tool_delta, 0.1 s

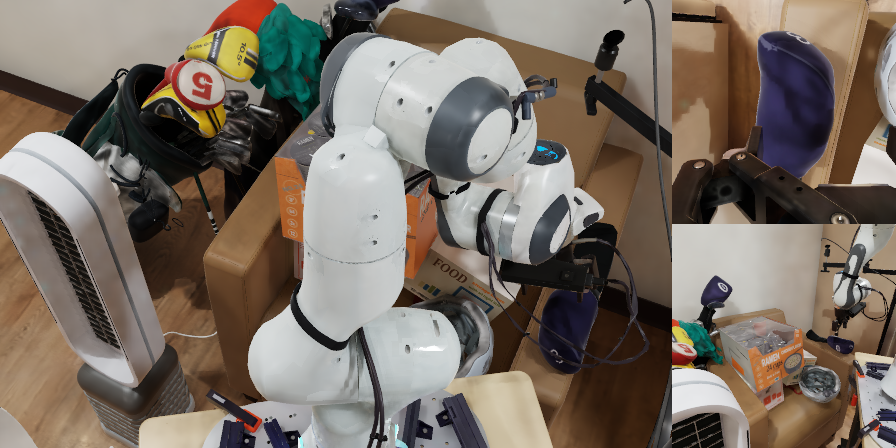R 375 1148 738, 25 97 -9, -91 26 33, 88. Camera 1306, 0 79 61, 100 0 0

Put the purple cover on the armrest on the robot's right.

R499498501500500500499
